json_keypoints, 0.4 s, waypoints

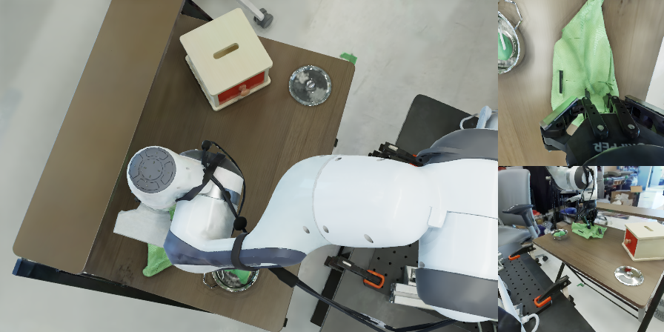R 724 193 38, 8 2 -100, 98 19 8, 32. Camera 499 255 1102, 10 -19 -98, -89 -46 0
{"arm": {"points": [714.0, 189.8, 157.9, 698.3, 187.8, 36.1, 748.9, 197.7, 40.4]}}

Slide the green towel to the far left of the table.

{"arm": {"points": [714.1, 189.6, 157.9, 686.8, 185.4, 35.2, 760.4, 199.9, 41.4]}}
